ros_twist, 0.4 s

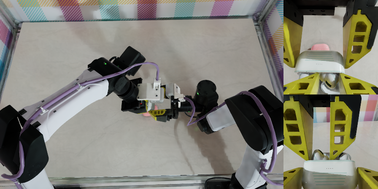R 288 -39 106, 8 99 -7, 100 -8 -1, 60. L 279 -13 124, -5 -46 -88, -100 8 1, 22. Camera -6 2 812, 42 -1 -91, -3 -100 -1

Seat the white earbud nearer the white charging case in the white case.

right_twist: {linear: {x: -0.001, y: 0.000, z: 0.001}, angular: {x: 0.00, y: 0.00, z: 0.01}}
right_gripper: {position: 0.019}
left_twist: {linear: {x: -0.003, y: 0.002, z: 0.002}, angular: {x: 0.00, y: 0.00, z: -0.02}}
left_gripper: {position: 0.037}
